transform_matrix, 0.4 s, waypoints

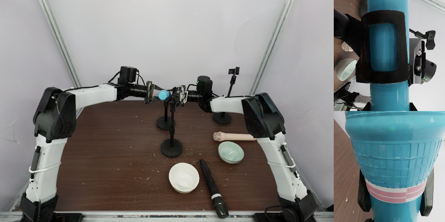R 493 4 213, 14 99 -2, 49 -5 87, 38. L 459 16 236, 11 -97 -23, 45 -16 88, 36. Camera -172 6 645, 78 0 -63, 0 -100 0
right matrix: -0.860 0.490 0.141 0.493 0.135 -0.048 0.990 0.004 0.492 0.870 -0.024 0.213; gripper: 0.038
left matrix: 0.886 0.451 0.107 0.459 0.198 -0.160 -0.967 0.016 -0.419 0.878 -0.231 0.236; gripper: 0.036

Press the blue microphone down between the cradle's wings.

right matrix: -0.866 0.482 0.130 0.486 0.120 -0.051 0.991 0.004 0.485 0.875 -0.014 0.208; gripper: 0.000
left matrix: 0.881 0.456 0.122 0.456 0.216 -0.160 -0.963 0.018 -0.420 0.875 -0.240 0.232; gripper: 0.000
